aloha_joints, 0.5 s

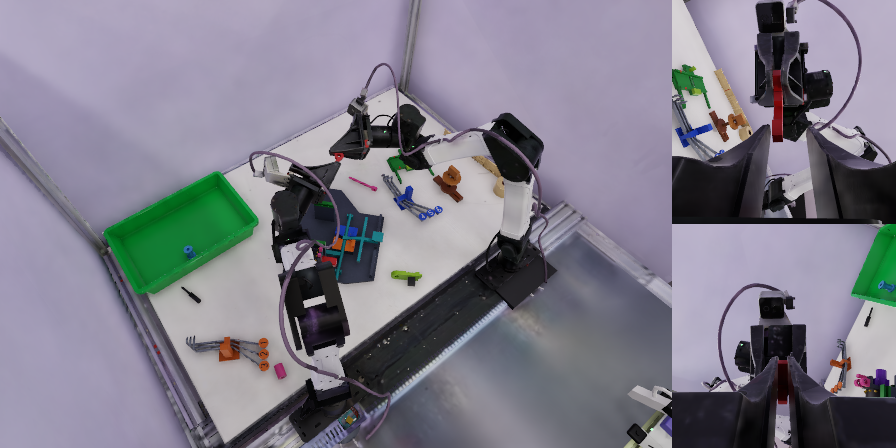R joints 18 106 65 55 -43 84, 422 -19 298, 47 87 17, 30 3 -95, 8. L joints -21 96 53 54 39 -79, 377 22 293, 49 -86 15, -33 -3 94, 35. Camera -167 411 1055, 45 -33 -83, -60 -80 0
[-0.362, 1.682, 0.931, 0.948, 0.686, -1.384, 0.40, 0.313, 1.845, 1.130, 0.957, -0.748, 1.458, 0.09]

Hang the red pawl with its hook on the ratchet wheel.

[-0.361, 1.689, 0.930, 0.930, 0.679, -1.385, 0.41, 0.313, 1.845, 1.130, 0.957, -0.748, 1.458, 0.00]
